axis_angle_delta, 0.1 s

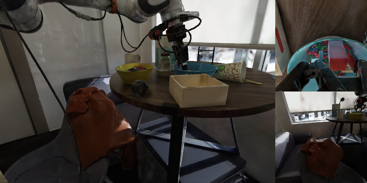R 681 -394 65, 12 -20 -97, 79 61 -3, 47. Camera 67 -609 209, 75 56 -36, 58 -81 -5

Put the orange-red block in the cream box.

position: 0.3 0.0 -0.1; rotation: 0.57 -0.43 0.70 1.5; gripper: 4.7
